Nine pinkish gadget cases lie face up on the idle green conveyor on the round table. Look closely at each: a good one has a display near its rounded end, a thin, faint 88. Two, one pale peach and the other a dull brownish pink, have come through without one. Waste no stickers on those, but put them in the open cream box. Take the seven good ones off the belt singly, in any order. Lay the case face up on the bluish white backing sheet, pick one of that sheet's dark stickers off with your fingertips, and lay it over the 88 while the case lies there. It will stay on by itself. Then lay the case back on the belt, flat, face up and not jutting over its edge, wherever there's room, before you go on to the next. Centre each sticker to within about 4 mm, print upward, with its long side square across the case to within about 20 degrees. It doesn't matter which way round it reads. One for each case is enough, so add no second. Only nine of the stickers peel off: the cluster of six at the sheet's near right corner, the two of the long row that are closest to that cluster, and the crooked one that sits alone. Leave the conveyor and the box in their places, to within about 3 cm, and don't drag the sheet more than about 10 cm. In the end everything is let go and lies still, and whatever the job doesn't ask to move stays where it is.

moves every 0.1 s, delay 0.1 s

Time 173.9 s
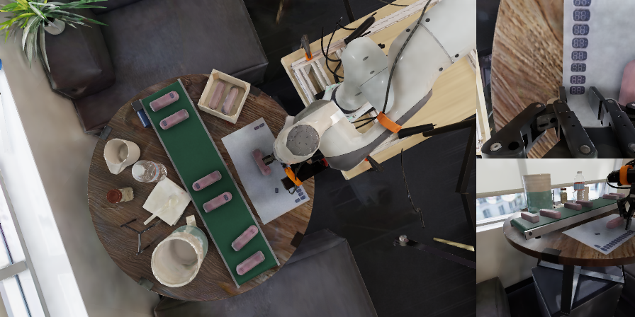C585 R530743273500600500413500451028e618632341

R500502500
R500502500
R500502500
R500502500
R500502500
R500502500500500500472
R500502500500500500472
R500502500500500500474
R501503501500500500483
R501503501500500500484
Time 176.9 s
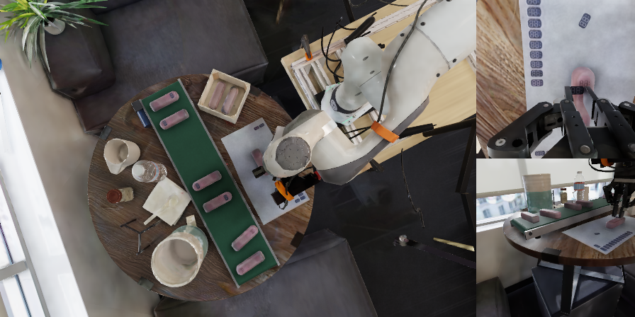C585 R521732262499600498413498451016e611630336

R491503501
R492498503
R492494503
R492493503
R492492503
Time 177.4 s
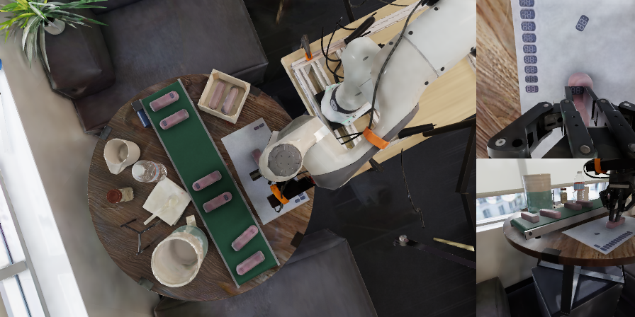C585 R520736261501600499412501452016e607629333

R493493503
R496496503
R499498503
R501500504
R501500504
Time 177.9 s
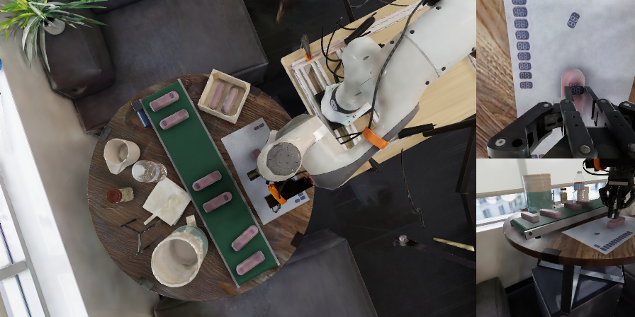C585 R518734260500600499412499453016e607629332

R501500503
hold
hold
hold
hold
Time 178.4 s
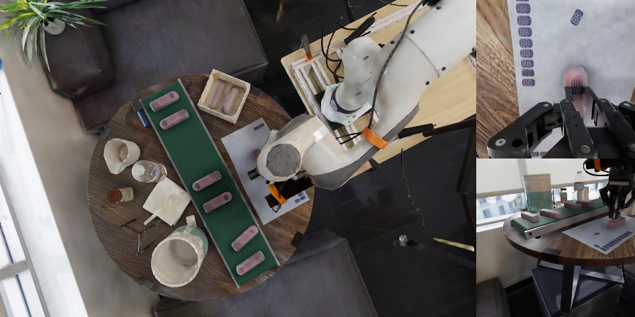C585 R518734261501600500412501452016e607629332

R500501498
R501502497
R501504496
R501505496
R500505496
R499505497
R499504497
R499503497
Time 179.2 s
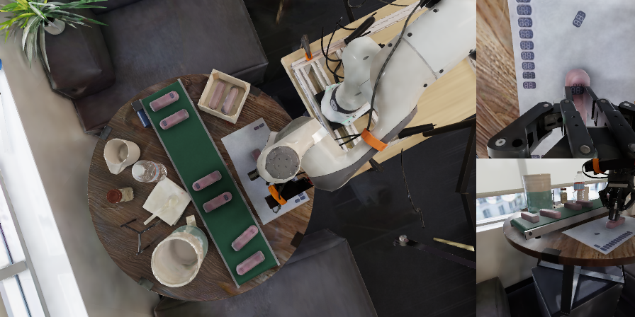C585 R518735261502600501412502452016e606629332

R498502497
R498501497
R498501497
R498501497
R499501497
R499501498
hold
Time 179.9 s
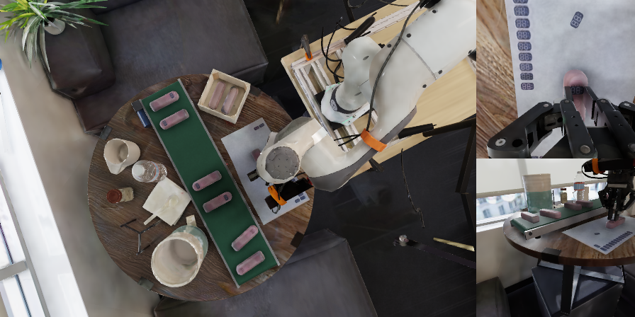C585 R518735260501600500412501452016e606629331

hold
R501502500
R502501500
R502501501
hold
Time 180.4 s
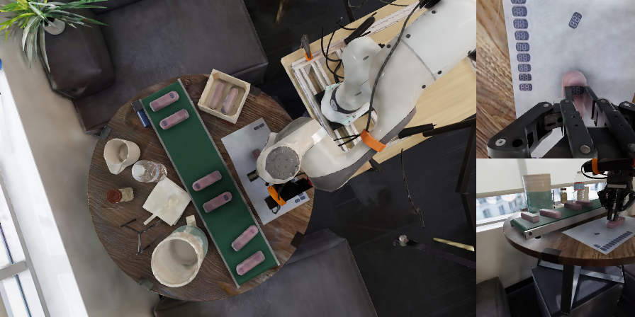C585 R518736260501600500412501452016e605629331

hold
hold
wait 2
R501499500500500500528
R501499500500500500528
R501499500500500500528
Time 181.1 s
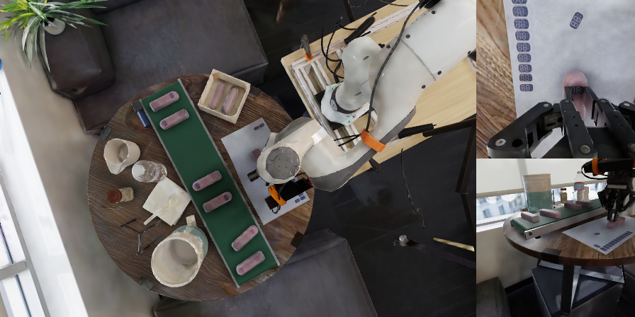C585 R518736260501600500412501452016e605629331

R500499500500500500520
R500499500500500500511
hold
hold
hold
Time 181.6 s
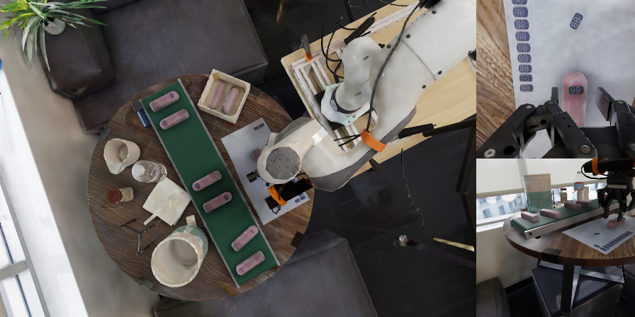C585 R518736260501600500412501452045e606629331

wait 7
R497504506
R494509512
R491514518
R488518521
R489515517
R491510511
R493506506
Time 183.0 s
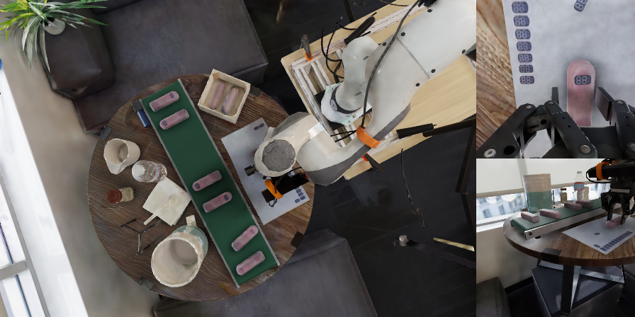C585 R517739264501600500411501454044e605629332

R493504503
R493503503
R494503503
R494503503
R496503502
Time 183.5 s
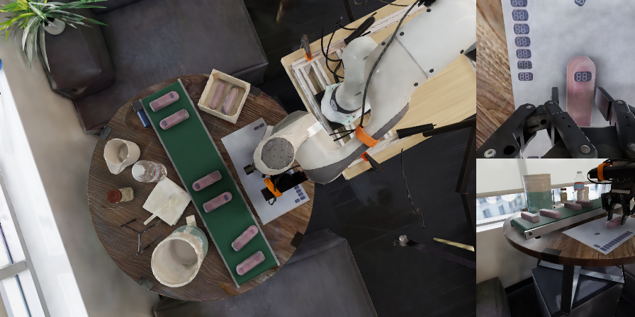C585 R516740266501600500412501453044e605629332

R498502500
hold
hold
hold
hold
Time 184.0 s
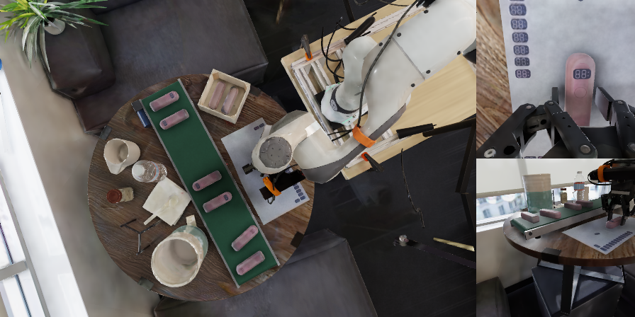C585 R515741266501600500412501452044e604629331

R500499499500500500460
R500499499500500500460
R500499499500500500460
R500499499500500500468
R500499499500500500471
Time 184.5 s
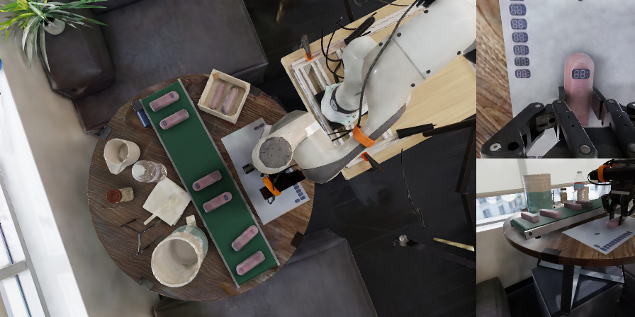C585 R515741266501600500412501452030e604629331

R500499499500500500471
R500499499500500500471
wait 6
R500495500
R500490500
R501476501
R502464502
R501453497500495499490
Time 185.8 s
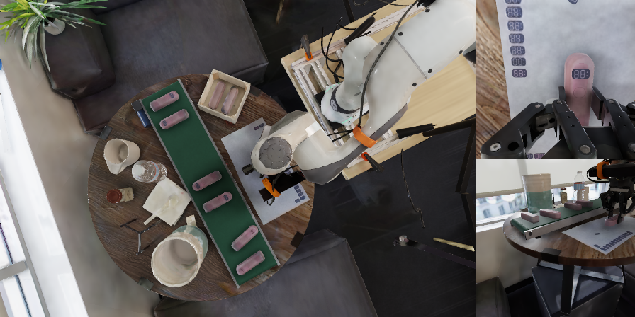C585 R514738265500600500412500452030e605629331

R498447492500489500490
R491452479500476499490
R486460467501466499490
R478476454502455498490
R470490445503447497490
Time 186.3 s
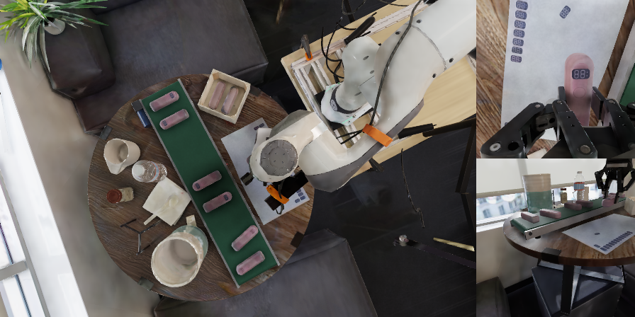C585 R510720258497600498427497431030e604629331

R464501439504443497490
R460506437504441497490
R459506436504440497490
R459505436504440497490
R463502443503446497490
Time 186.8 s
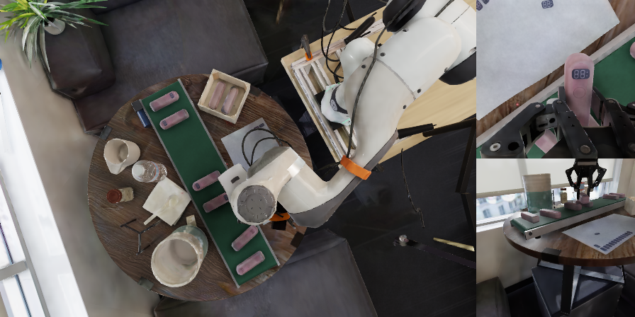C585 R499719236497600498493498400030e587631319

R467501448503452498490
R475505462503464498490
R482509473503474498490
R490520485503484498490
R495528493503491499490
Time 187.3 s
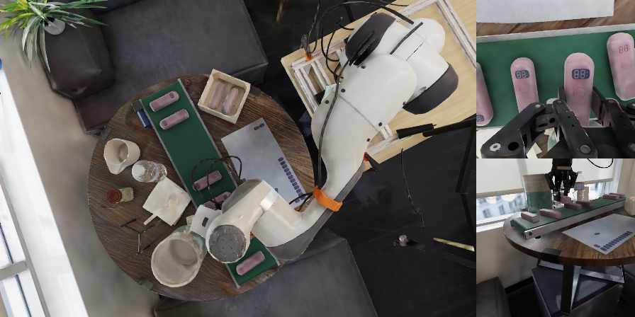C585 R488721219499600498543499410030e572637307

R498528498502496499490
R499525498
R499517499
R500511500
R500506501
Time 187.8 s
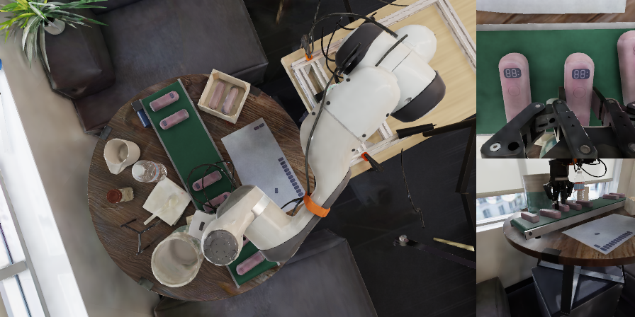C585 R487729218501600500547499412030e569639304

R501504501
R501503501
R501503501
R501503502
R501502502
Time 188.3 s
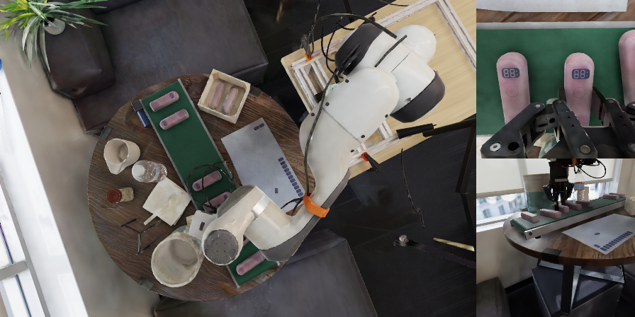C585 R487730218501600500547499412030e569639304

R501500502
R501499502
R500498502
R500498502
R500498502
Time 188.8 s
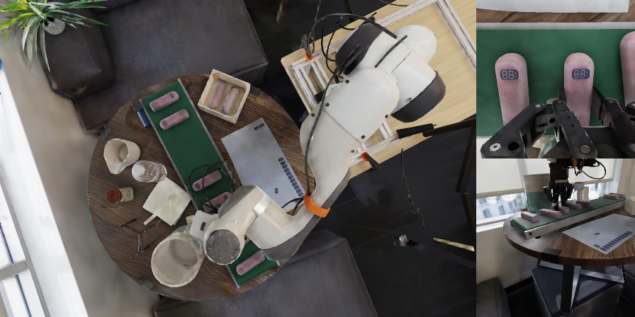C585 R488731218500600500548500412030e569639304

hold
hold
hold
hold
hold
R500501500500500500515
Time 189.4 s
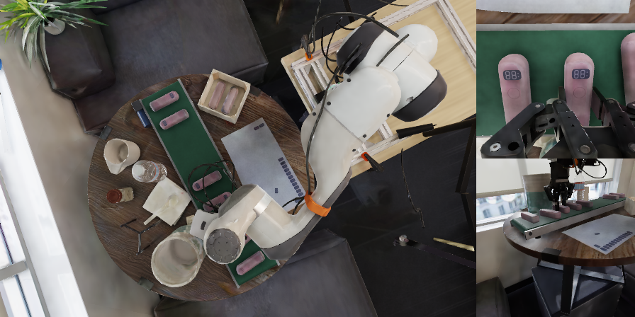C585 R488730218500600500547500412030e569639304

R500500500500500500515
R500500500500500500515
R500500499500500500509
hold
hold
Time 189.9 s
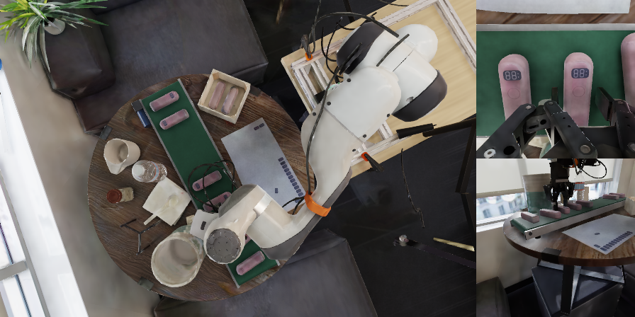C585 R488730218500600500548500412045e569639304

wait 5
R499494500
R499488500
R500476499
R501466499
R510469493501495499500
R519476487502491498500
R532487476502485498500
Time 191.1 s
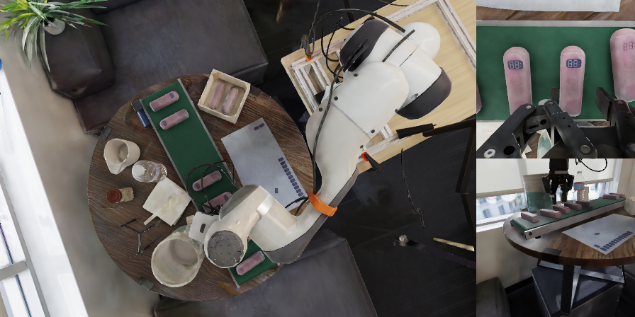C585 R488722217498600499549500413045e571638305

R541495467502481498500
R537498470502483498500
R529499478503486498500
R515500490503491498500
R505500497502495498500
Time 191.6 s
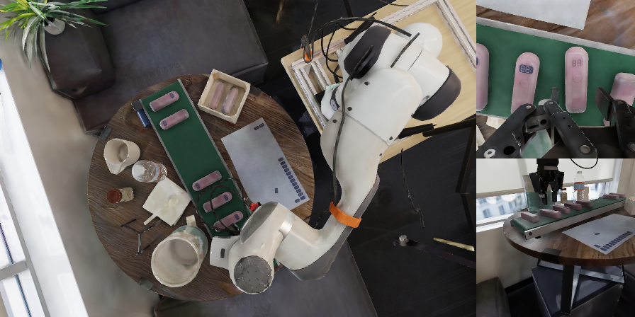C585 R500720206498600498565500424045e574637303

R500500501502498498500
R499500501502499498500
R499500501502499498500
R499500501502499498500
hold
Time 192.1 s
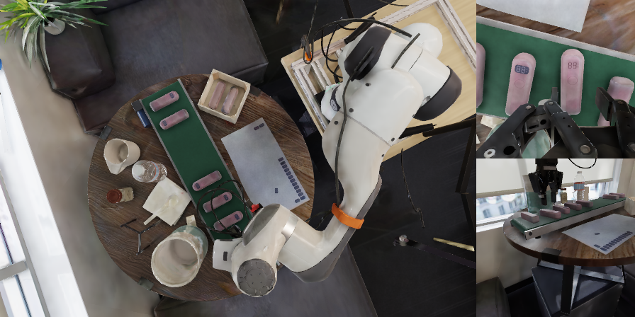C585 R501720206499600499567500426045e574637303

hold
hold
hold
hold
hold
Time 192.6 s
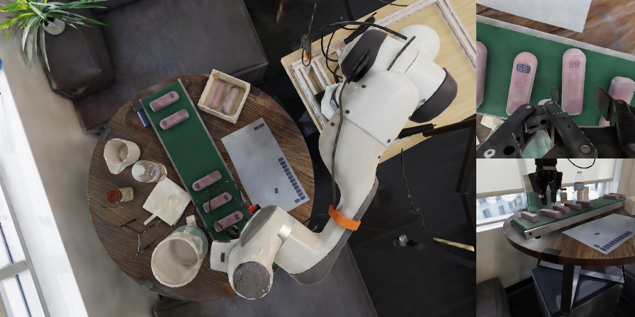C585 R501720206500600500568500427045e572638302

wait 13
R501503501
R501507501500502500500
R501519501
R501530501
R500532499
R498530497
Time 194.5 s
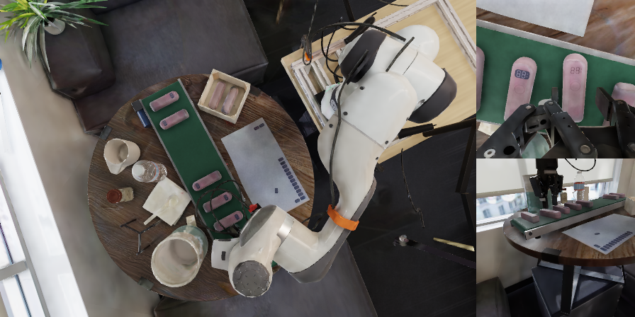C585 R502724207501600502568500427045e572638302

R497520496
R496512495
R496506495498502502500
R496504495498502502500
R496504495498502502500
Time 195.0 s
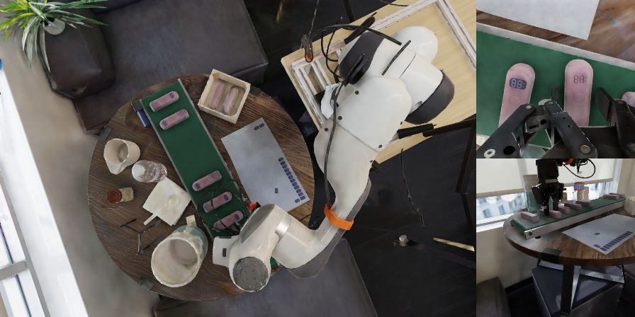C585 R502730207502600502568500427045e571639301

R496504495498502502500
R497504496
R498504497
R499502498
hold
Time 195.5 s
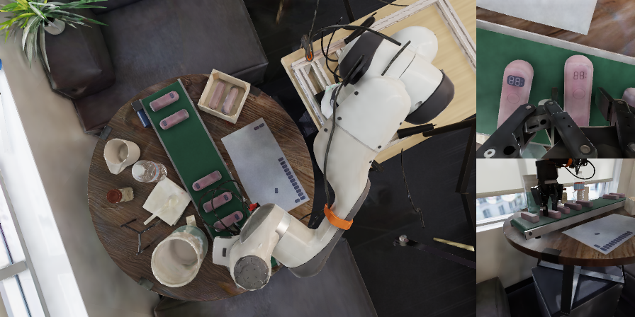C585 R501730206500600500567500426044e571639301

hold
hold
hold
R500500500500500500460
R500500500500500500460
R500500500500500500460
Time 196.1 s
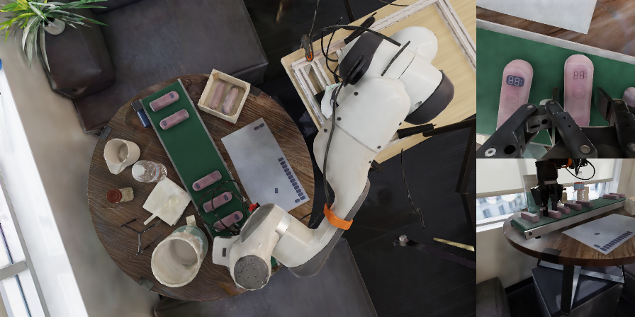C585 R501731206500600500567500425038e571639301

R500500500500500500467
R500500500500500500471
R500500500500500500471
R500500500500500500471
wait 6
R500494500
R500489500
R500477500
R501465501
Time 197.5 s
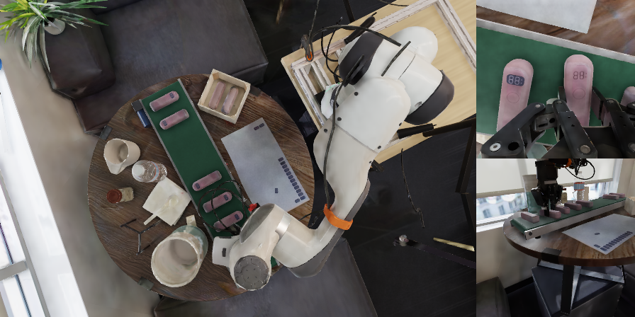C585 R501730206500600500567500425030e571639301

R505463511501508499490
R509466520501515498490
R515476536501528498490
R520485548501538497490
R527493561501548497490
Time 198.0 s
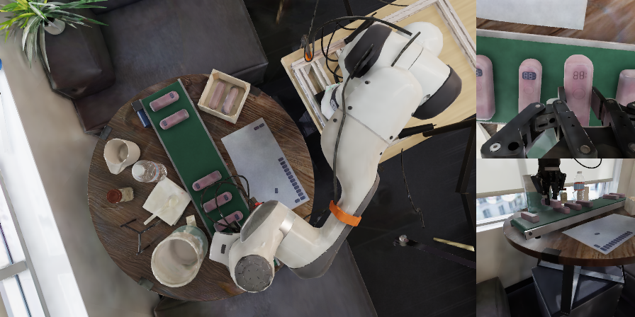C585 R499721208498600499556501417030e574637303

R532496569500555497490
R535497573499559497490
R535497573497560498490
R534497573497561499490
R533499572496561500490
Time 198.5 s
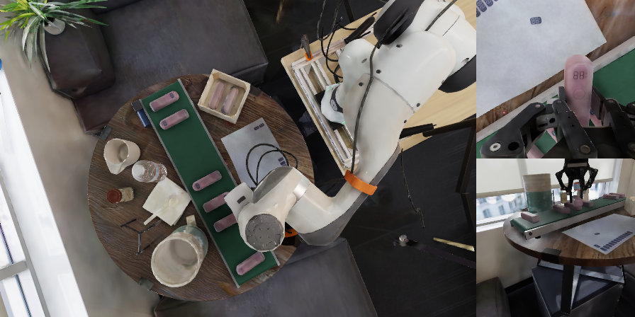C585 R506719232499600503483503401030e587631318

R532507568496559500490
R531515565496557500490
R527529554497548500490
R523539544497539500490
R518544528497526500490
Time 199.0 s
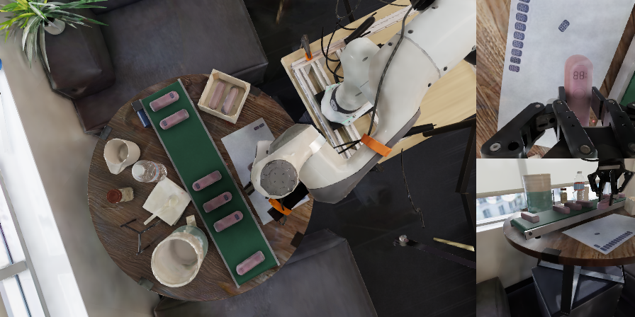C585 R513723254500600502426501433029e601629330

R515546516497516499490
R511536507498509499490
R508527502498505499490
R505515499498503499490
R504508497498502499490
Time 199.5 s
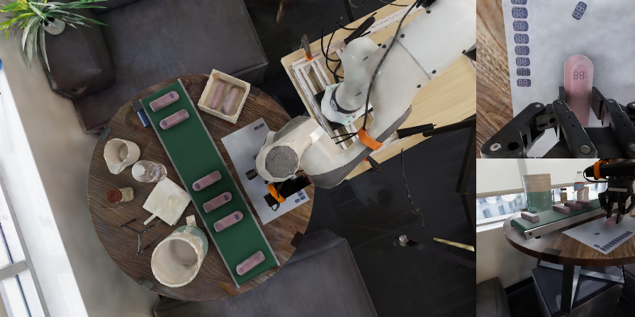C585 R517739262499600501413500450029e604629332

R503503497
R503501497
R504501497
R504501497
R503500498
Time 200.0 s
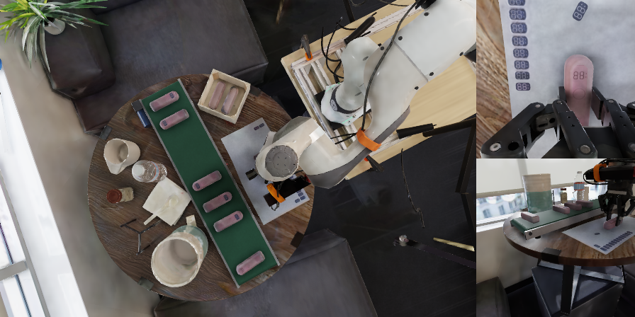C585 R517740262500600501413500451029e604629331

hold
hold
hold
hold
hold
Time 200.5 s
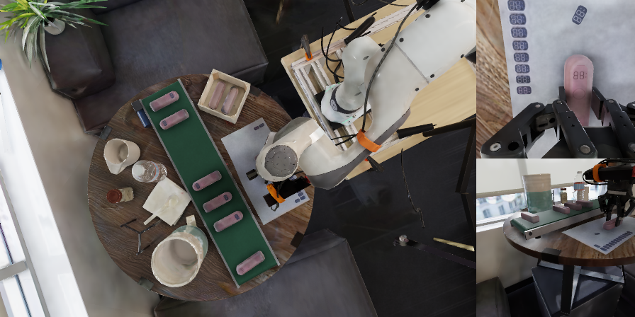C585 R518741261500600500412500452029e604629331

R500499501500499500515
R500499501500499500515
R500499501500500500515
R501499501500500500509
hold
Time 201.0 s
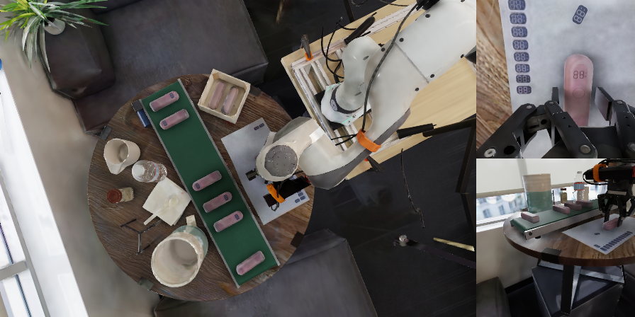C585 R517740261500600500412500452044e604629331

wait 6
R500495500
R500490500
R500479500
R501469500
R506469503
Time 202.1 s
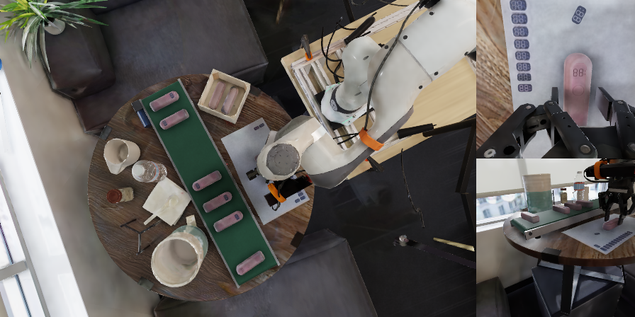C585 R518739261499600499412499452045e606629331

R511474506
R524484514
R535491521
R538502522
R537508522
